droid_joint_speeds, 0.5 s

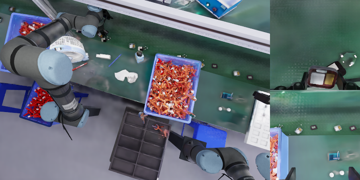R joints -72 -53 -113 -77 82 17, 375 -528 422, 47 2 -88, 0 -100 -2, 88. L joints -86 -118 -97 -54 99 17, 628 424 59, 0 16 -99, -23 -96 -15, 52. Camera 149 1 1008, 15 4 -99, 29 -96 0

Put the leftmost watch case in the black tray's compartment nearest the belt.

[0.00, 0.00, 0.00, 0.00, 0.00, 0.00, 0.00, -0.27, 0.45, -0.53, 0.48, 0.33, 0.13, 0.86]
